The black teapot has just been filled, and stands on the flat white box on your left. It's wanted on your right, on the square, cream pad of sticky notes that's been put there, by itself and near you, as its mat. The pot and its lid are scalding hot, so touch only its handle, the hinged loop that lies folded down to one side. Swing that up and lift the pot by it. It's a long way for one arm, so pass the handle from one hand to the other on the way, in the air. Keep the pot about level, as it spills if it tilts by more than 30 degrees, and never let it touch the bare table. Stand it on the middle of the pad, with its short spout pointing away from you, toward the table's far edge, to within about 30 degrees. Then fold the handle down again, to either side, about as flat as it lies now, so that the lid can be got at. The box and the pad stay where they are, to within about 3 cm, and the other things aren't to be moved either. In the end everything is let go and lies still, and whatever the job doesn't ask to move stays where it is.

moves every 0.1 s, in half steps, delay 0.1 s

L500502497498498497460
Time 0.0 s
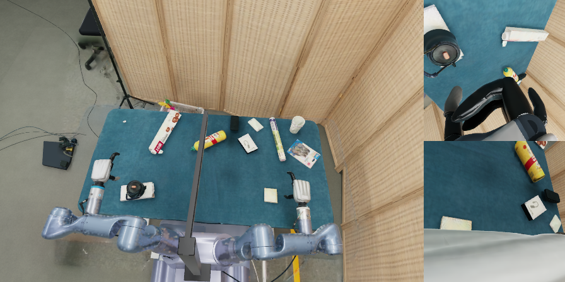C560 R601802363441565548510446584104e610738285 L392786381557570544502446584102e376723302

L499506496492496493460
L497512490485492484467
L495518484478488479483
L494520479477484477495
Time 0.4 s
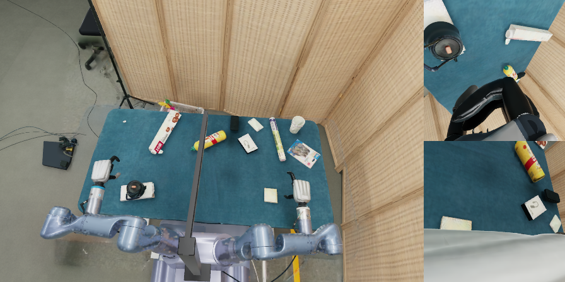C560 R601802363441565548510446584104e610738285 L393788379561568541494452588047e376721302

L494522479477482477500
L493522478476482476500
L491522476477484475500
L491522476479482476500
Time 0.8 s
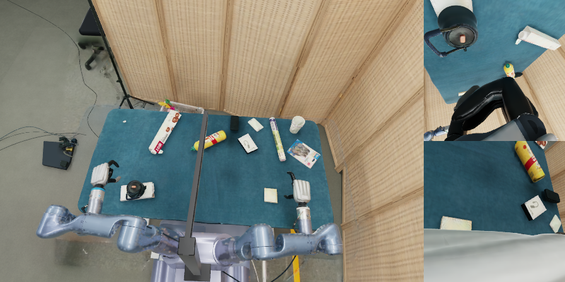C560 R601802363441565548510446584104e610738285 L392792375568562538476470592043e376715302

L493524475476480476500
L493522475477480475500
L493522475480480475500
L494522474481480477500
